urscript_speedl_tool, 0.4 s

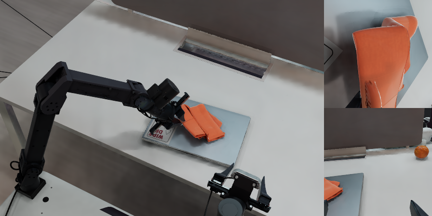R 234 990 663, 43 1 90, 90 11 -43, 88. L 65 1074 930, 54 78 31, 68 -63 37, 10. Camera 1157, 0 74 68, 100 0 0

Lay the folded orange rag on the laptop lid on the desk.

speedl(in_tool([0.000, 0.000, 0.000, 0.00, 0.00, 0.00]), a=5) # right
rq_move(0) # right
speedl(in_tool([0.001, -0.049, 0.018, 0.06, 0.00, 0.02]), a=5) # left
rq_move(255) # left
